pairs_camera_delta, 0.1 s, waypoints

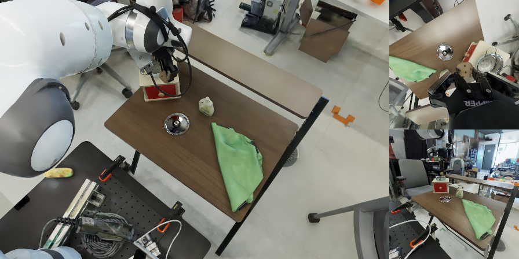R -94 -189 908, 2 45 89, -51 -76 40, 42. Camera 915, 0 -46 -89

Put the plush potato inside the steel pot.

position x=-15 y=-37 z=+20 rotation rx=-0.3 ry=-3.4 rz=-4.5 grip=-40
